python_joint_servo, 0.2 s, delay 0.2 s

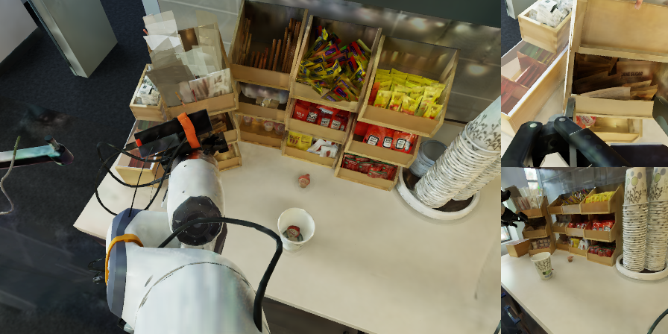R joints 56 -16 -25 -158 13 201 152, 498 267 234, 70 43 -57, 61 -78 15, 76. Camera 133 -9 841, 48 18 -86, 34 -94 -1
arm.servo_j([0.984, -0.272, -0.438, -2.766, 0.228, 3.507, 2.654])
arm.gripper.move(0.076)

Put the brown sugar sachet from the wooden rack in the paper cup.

arm.servo_j([1.126, -0.152, -0.617, -2.695, 0.078, 3.547, 2.806])
